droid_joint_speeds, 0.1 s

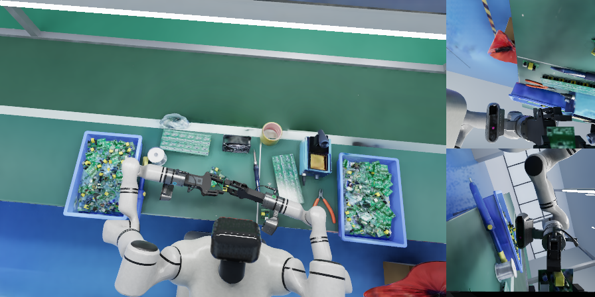R joints -8 114 -105 -89 -68 -66 3, 260 23 160, 26 96 -5, 26 -2 97, 53. L joints -16 -106 80 74 76 100 -285, 253 52 166, -7 -97 -25, 97 0 -26, 35. Camera 79 38 1166, 31 2 -95, 9 -100 1

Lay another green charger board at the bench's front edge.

[-0.01, -0.01, -0.02, -0.01, 0.00, 0.01, 0.00, 0.17, 0.00, 0.00, 0.00, 0.00, 0.00, 0.00, 0.00, 1.00]
